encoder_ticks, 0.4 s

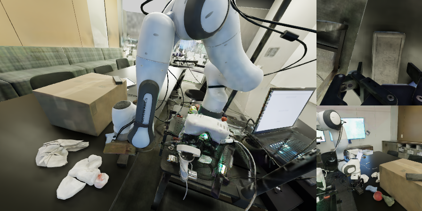R joints 39 48 -2 -128 17 176 93, 399 268 19, -1 1 -100, 95 30 -1, 87. Camera 193 565 595, 17 -83 -53, -95 -29 15
2489,2593,2021,589,2238,4048,3105,87

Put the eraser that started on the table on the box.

2476,2593,2033,586,2237,4061,3096,88
